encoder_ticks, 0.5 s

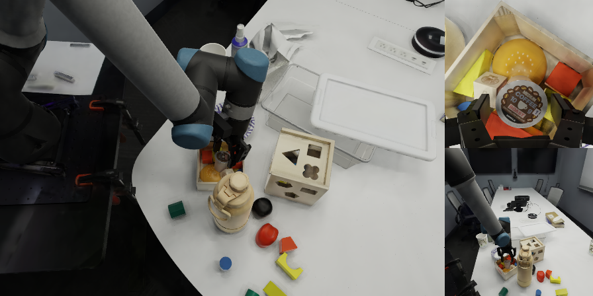R joints -190 -50 119 -147 -110 140, 473 -30 66, -23 -31 -92, -55 82 -14, 58. Camera 446 -373 791, 3 45 -89, 100 -7 0
-109,1475,3399,371,793,3645,58

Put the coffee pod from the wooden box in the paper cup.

-110,1473,3397,373,793,3644,8
